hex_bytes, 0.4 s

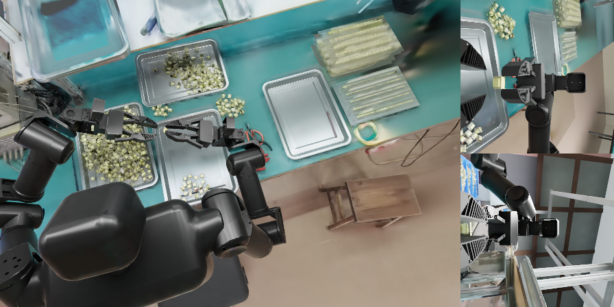R -199 813 325, -93 -37 -2, -2 0 100, 16. L -254 826 325, 89 45 2, 2 0 -100, 28. Camera 1062, 0 96 29, 100 0 0

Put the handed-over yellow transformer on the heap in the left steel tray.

800800800800800800FFF818801931800800800B4D
